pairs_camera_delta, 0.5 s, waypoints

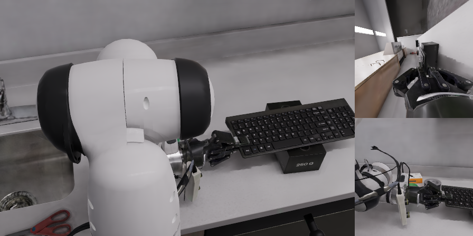R 166 65 1009, 96 -19 19, -3 61 79, 11. Camera 874, 1 -69 -72

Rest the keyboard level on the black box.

position x=+2 y=-2 z=+4 rotation rx=+1.8 ry=+0.5 rz=+0.2 grip=-11
